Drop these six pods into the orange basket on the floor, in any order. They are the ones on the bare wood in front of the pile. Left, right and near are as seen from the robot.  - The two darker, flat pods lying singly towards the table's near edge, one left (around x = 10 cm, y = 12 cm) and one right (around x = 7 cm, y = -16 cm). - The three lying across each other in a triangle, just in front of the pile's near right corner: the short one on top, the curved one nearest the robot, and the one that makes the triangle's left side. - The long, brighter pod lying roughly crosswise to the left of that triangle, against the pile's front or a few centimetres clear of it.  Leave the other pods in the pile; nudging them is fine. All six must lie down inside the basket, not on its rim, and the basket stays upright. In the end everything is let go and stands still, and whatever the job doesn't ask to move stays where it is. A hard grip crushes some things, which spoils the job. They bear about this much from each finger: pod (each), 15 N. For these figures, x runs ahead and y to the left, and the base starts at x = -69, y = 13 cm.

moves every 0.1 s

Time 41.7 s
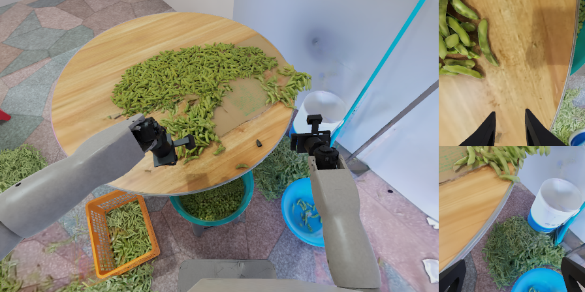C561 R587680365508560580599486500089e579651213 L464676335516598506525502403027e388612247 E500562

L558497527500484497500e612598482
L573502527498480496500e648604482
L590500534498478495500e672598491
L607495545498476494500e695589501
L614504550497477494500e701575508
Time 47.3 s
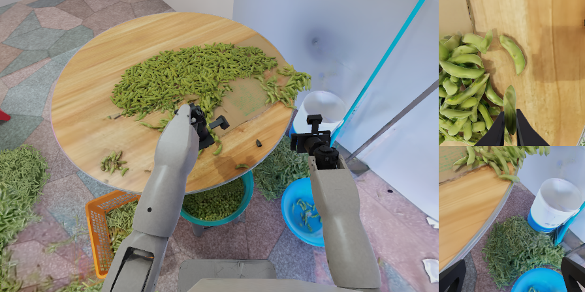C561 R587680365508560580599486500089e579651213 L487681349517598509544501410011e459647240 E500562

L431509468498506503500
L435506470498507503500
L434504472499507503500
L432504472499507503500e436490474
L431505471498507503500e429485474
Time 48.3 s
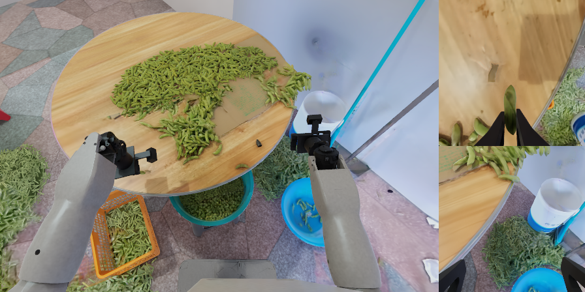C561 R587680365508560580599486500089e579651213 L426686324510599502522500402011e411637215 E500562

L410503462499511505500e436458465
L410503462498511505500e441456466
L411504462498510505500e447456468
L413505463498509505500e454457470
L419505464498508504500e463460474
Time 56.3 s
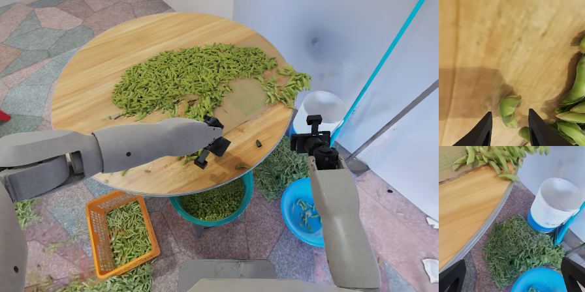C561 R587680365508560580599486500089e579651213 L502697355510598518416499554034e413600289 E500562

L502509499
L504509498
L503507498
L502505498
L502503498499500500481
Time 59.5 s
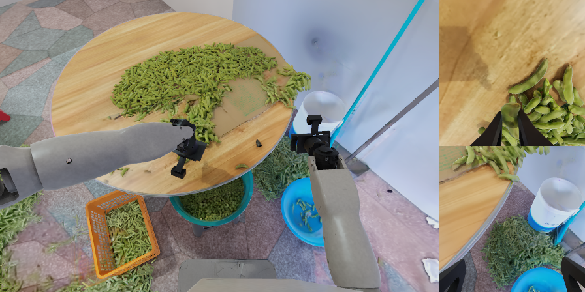C561 R587680365508560580599486500089e579651213 L477685340506599516405501532015e390592274 E500562

L412503460496475502500e448484443
L409502459496473502500e450480440
L405503458496472502500e452476438
L403504455495471502500e455472437
L402504454495469502500e459469437
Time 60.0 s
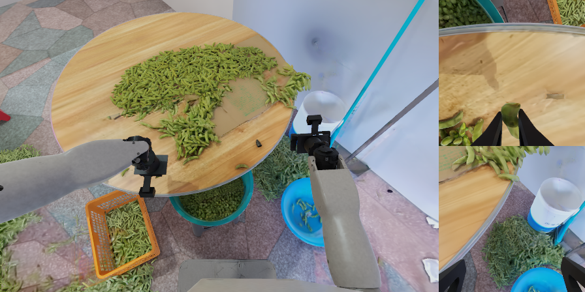C561 R587680365508560580599486500089e579651213 L446687324502599510400502497015e373585252 E500562

L401503453495469502500e463465437
L400503453496469501500e467462438
L400503452496470501500e471459441
L401503452496471501500e475458444
L402502454496473501500e480458449
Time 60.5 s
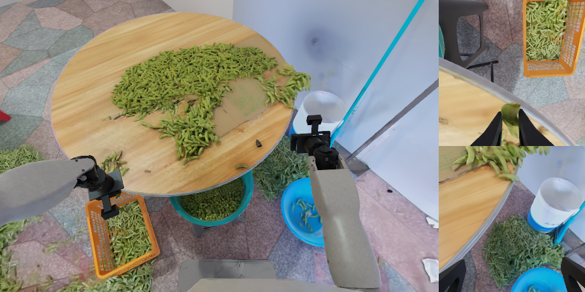C561 R587680365508560580599486500089e579651213 L412689306501600504410502457015e361572231 E500562

L404502455497476500500e484460454
L410501460497480501500e489464462
L421501464497484502500
L448499480499491501500
L472500488500496500500
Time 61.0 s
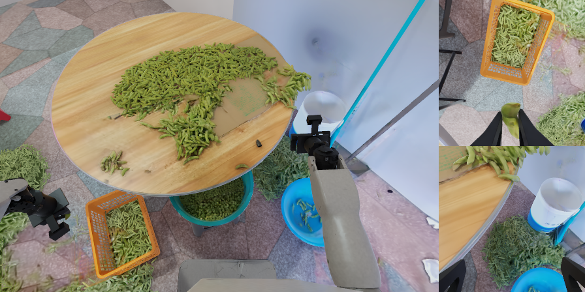C561 R587680365508560580599486500089e579651213 L376690289500600500425500434015e357557216 E500562

L492499497
L496499501
L498499503
L499499502
L499498502
L499498502
L499499503
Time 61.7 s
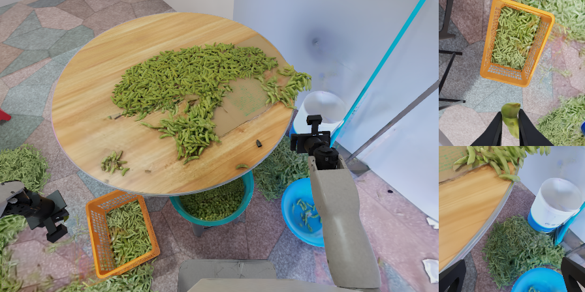C561 R587680365508560580599486500089e579651213 L375690288501600500426501433015e356557215 E500562

L500500502
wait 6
L499501500499500500510
L499500500499500500510
L510500506500496500506
L518500510499493499500
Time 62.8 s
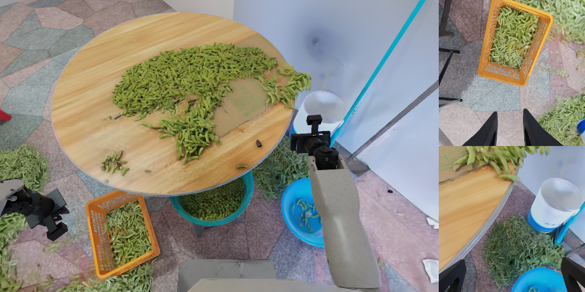C561 R587680365508560580599486500089e579651213 L376689289500600499428499430024e357558216 E500562

L538498520498486497500
L554496529498479496500
L565495535498473494500
L567495536498470493500
L562495533498469493500
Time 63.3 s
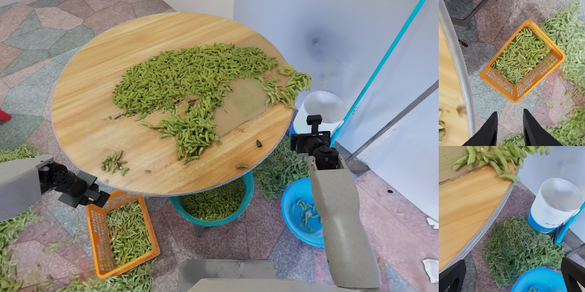C561 R587680365508560580599486500089e579651213 L402686304509600497468500405024e359567226 E500562

L559495531498468492500
L556496528499468492500
L555497528500468493500
L557497527500468493500
L558498525500469492500e514534513
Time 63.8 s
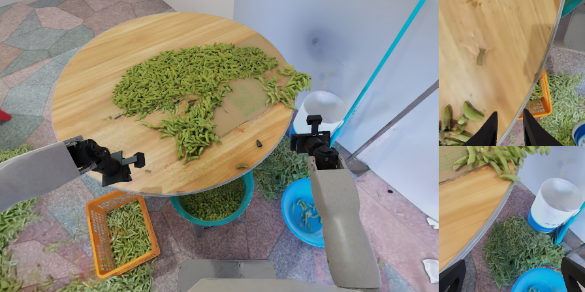C561 R587680365508560580599486500089e579651213 L428681321521598508528502404024e364578236 E500562

L562499524501469492500e518541512
L566501525501465492500e523549511
L574503522500467492500e532558514
L581503523501471492500e538558522
L576513523500482495500e539545535
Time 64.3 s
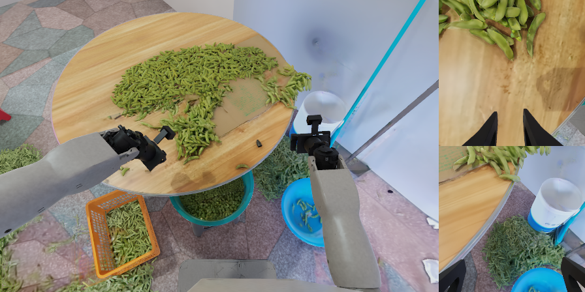C561 R587680365508560580599486500089e579651213 L456678336523594525571501429024e375596244 E500562

L571522525499489497500e543539542
L549523523500495498500e533525536
L529522519e522514526
L512517511
L496518504
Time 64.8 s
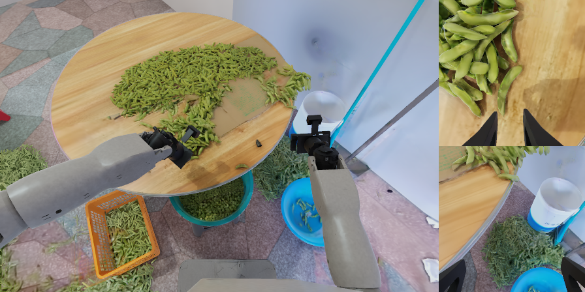C561 R587680365508560580599486500089e579651213 L472688342524594526575499434024e386605255 E500562

L496517500
L500515498e500494510
L501509497e499493509
L500501503
L499495510
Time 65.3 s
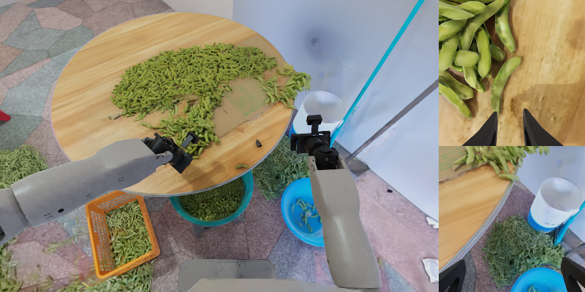C561 R587680365508560580599486500089e579651213 L472693340523594524575498434024e386604257 E500562

L499498506
L499502500
L500503499
L500503500
L500502500
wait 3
L498507500
L497512499500500501500
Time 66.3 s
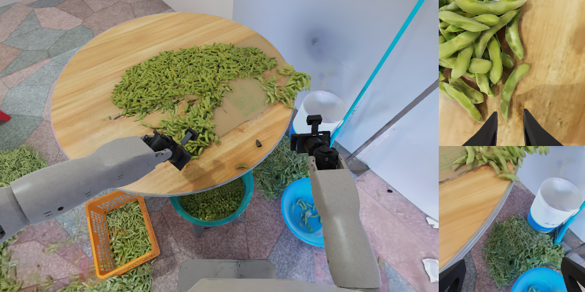C561 R587680365508560580599486500089e579651213 L471693342523594526575500434024e386603257 E500562

L496512499
L499511498e500495508
L502510499e500493511
L500505504
L500501509
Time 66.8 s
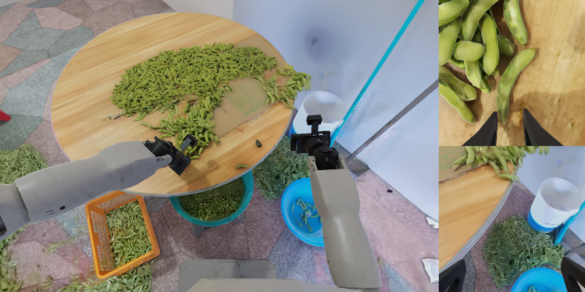C561 R587680365508560580599486500089e579651213 L470699341522594525575500434024e386602259 E500562

L501505503
L502507500
L502504500e501496507
L501503500e500495507
L501500502499500500485
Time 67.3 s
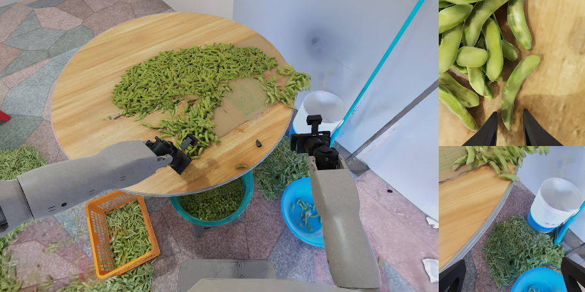C561 R587680365508560580599486500089e579651213 L470700342522594526575501434020e386601261 E500562

L500501500499500500485
L502501499499500499493
L502501499
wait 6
L501500498
L502499496
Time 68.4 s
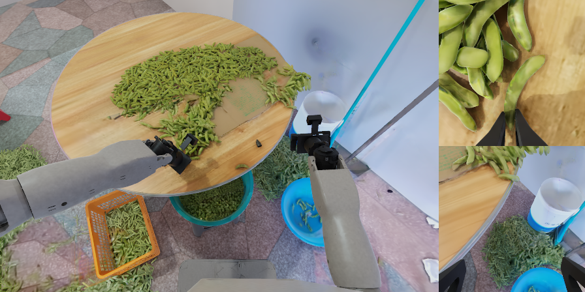C561 R587680365508560580599486500089e579651213 L470700341522594525576500434010e386600261 E500562

L500491497
L499484498
L491469493500502501500e483476499
L481455490500504502500e474465495
L457461482500508503500
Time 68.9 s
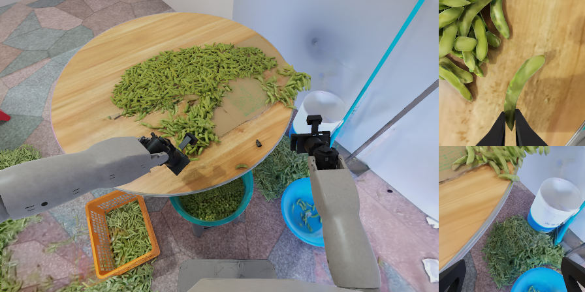C561 R587680365508560580599486500089e579651213 L469687335524595521571498430010e380592259 E500562

L435479476499510504500
L418498470498512506500
L416505464496514506500e468465457
L418502468498515507500
L421501469499515507500
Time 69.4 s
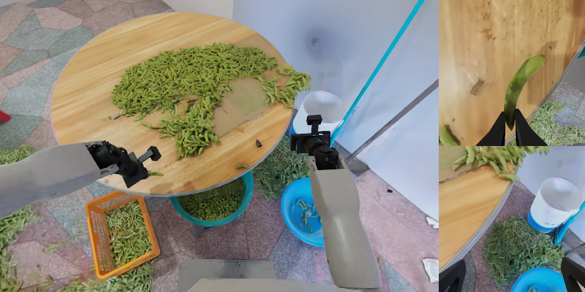C561 R587680365508560580599486500089e579651213 L434686320520597511551499414010e365576243 E500562

L425501470498515506500
L426502470498515506500e486482460
L426502472499516507500e488484461
L422506464498520507500e489483461
L414511451496519509500e490478460
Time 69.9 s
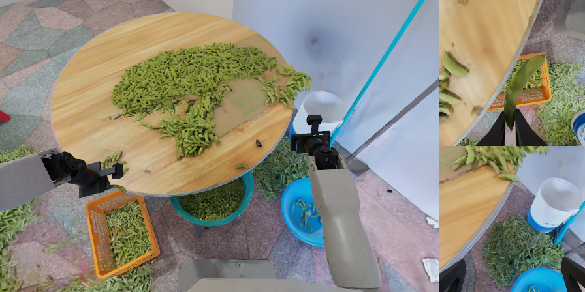C561 R587680365508560580599486500089e579651213 L403685308514599505522502402010e359566228 E500562

L410513448496515510500
L420508457498513508500
L427504465499513506500
L435504469500511505500
L438504469500509504500
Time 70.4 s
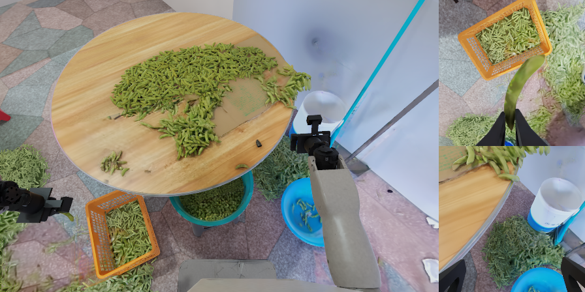C561 R587680365508560580599486500089e579651213 L366688290503600501499501400010e356556214 E500562

L454504476499506503500
L470504482499503502500
L487502492
L497502498
L501502500
